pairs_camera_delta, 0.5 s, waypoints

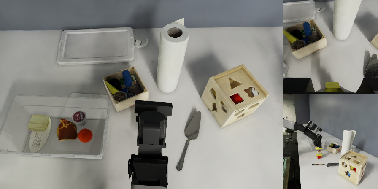R 30 115 704, 7 -36 93, 100 7 -5, 26. Camera 780, -1 -51 -86

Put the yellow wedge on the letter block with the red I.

position x=+0 y=+8 z=+12 rotation rx=-1.9 ry=-0.3 rz=-0.7 grip=-6
